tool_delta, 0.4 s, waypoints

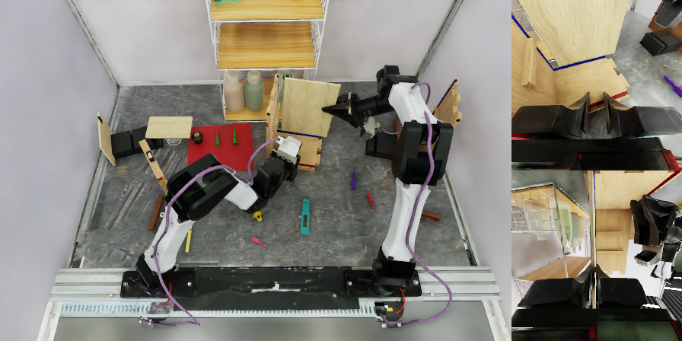R 194 795 667, -81 56 16, -20 0 -98, 6. L 99 919 574, 52 19 83, 85 -2 -52, 26. Camera 955, -2 87 50, 100 3 0

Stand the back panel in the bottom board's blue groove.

R502501506500499500494 L490498498501496501501
